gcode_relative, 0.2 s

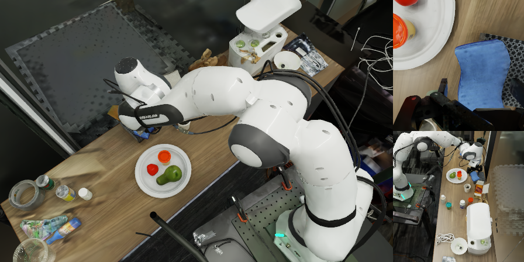R 610 286 85, -3 0 -100, 89 45 -3, 83. Camera 55 379 1046, 40 -23 -89, -50 -87 -1

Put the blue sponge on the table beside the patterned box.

G91 G1 X0.0 Y0.2 Z-3.3 A-0.2 B0.0 C0.2 S82.5
